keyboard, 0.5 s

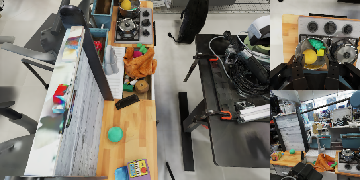R -2 577 897, -1 100 0, 5 0 -100, 47. Camera 886, 0 90 44, 100 0 0

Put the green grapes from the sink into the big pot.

-
